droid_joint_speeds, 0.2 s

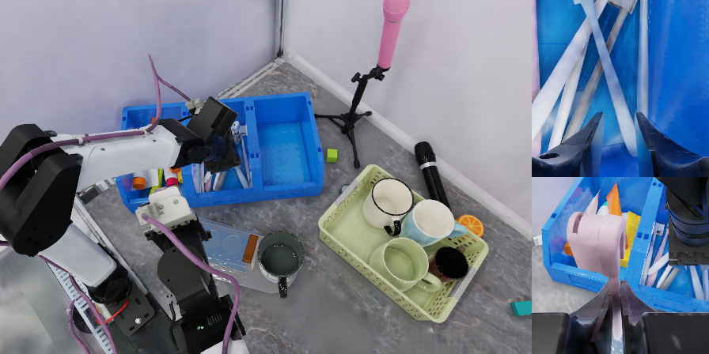R joints 73 119 84 29 5 -2, 194 285 200, 37 92 -11, 93 -36 3, 6. L joints 7 94 54 -18 -10 -51, 372 353 49, 49 24 -84, 79 -53 31, 23. Camera 145 -3 767, 32 33 -89, 73 -69 0

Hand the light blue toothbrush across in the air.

[0.00, 0.00, 0.00, 0.00, 0.00, 0.00, 1.00, 0.00, 0.01, 0.01, 0.01, 0.00, 0.00, 0.72]
